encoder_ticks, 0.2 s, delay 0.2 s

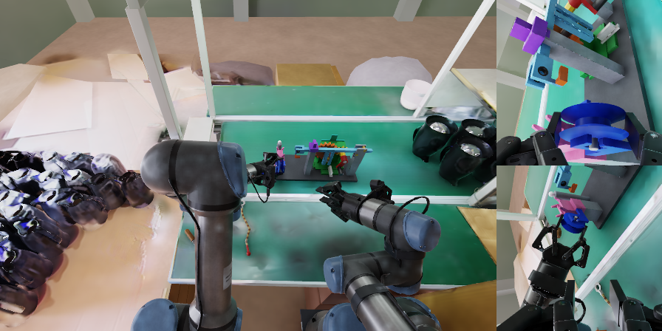R joints -81 -57 -155 -6 110 68, 360 -219 251, 69 46 -57, -40 -41 -82, 34. L joints -93 -127 -123 37 46 87, 591 -111 119, 57 -72 -40, -57 0 -82, 60. Camera -85 -1 914, 65 2 -76, 3 -100 -1
1124,1405,287,1984,3301,2819,34,991,600,652,2466,2573,3036,60

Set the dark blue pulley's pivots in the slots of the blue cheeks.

1124,1405,287,1984,3301,2819,34,991,592,653,2473,2573,3036,20
